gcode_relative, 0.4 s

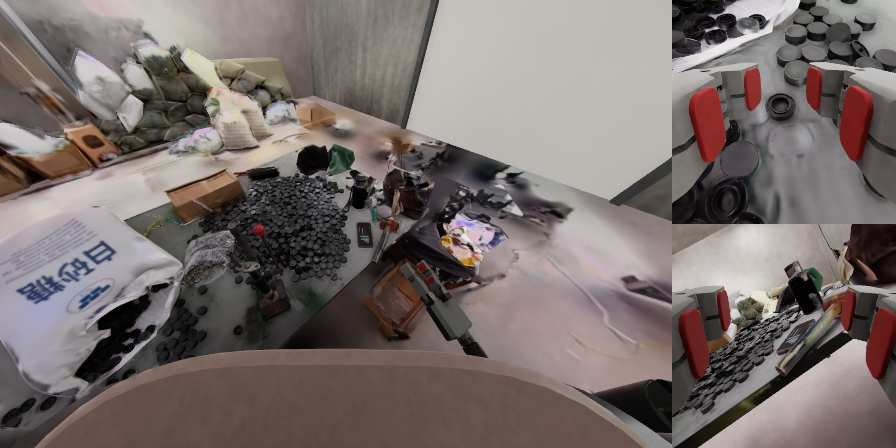R 456 -307 132, 92 39 10, 38 -76 -53, 106. L 107 627 44, 76 32 -57, 36 -93 -3, 48. Base. Camera 76 1 823, 66 1 -75, 0 -100 -1

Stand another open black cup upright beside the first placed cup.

T2 G91 G1 X0.7 Y4.2 Z-16.9 A0.0 B0.2 C0.3 S50.2
